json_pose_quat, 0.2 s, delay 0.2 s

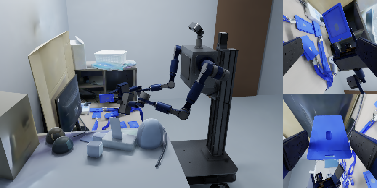R 656 -85 169, 79 61 -5, -3 -5 -100, 67. L 609 34 169, 49 -83 -25, -27 -42 87, 85. Camera 614 1772 869, -10 -93 -34, -99 11 0
{"right": {"position": [0.656, -0.085, 0.169], "rotation": [0.615, -0.654, 0.315, -0.309], "gripper": 0.067}, "left": {"position": [0.609, 0.034, 0.169], "rotation": [0.539, 0.790, 0.031, 0.292], "gripper": 0.085}}

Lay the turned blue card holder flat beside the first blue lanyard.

{"right": {"position": [0.641, -0.064, 0.184], "rotation": [0.688, -0.579, 0.354, -0.259], "gripper": 0.056}, "left": {"position": [0.643, 0.011, 0.199], "rotation": [0.584, 0.733, 0.212, 0.276], "gripper": 0.086}}
